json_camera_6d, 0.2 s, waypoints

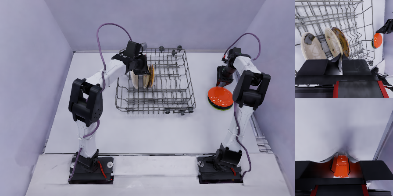R 458 -86 1029, 3 31 95, 99 14 -8, 30. L 0 -141 907, 47 -8 88, 88 -1 -47, 5. Camera 858, 1 -50 -86
{"right": {"position": [0.458, -0.086, 1.029], "rotation": [0.160, -0.941, 0.298, 0.987, 0.144, -0.076], "gripper": 0.030}, "left": {"position": [0.000, -0.141, 0.907], "rotation": [-0.050, -0.996, -0.067, 0.882, -0.013, -0.471], "gripper": 0.005}}

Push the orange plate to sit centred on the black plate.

{"right": {"position": [0.458, -0.079, 1.016], "rotation": [0.155, -0.945, 0.289, 0.988, 0.141, -0.068], "gripper": 0.030}, "left": {"position": [0.000, -0.139, 0.913], "rotation": [-0.050, -0.996, -0.069, 0.889, -0.013, -0.459], "gripper": 0.000}}
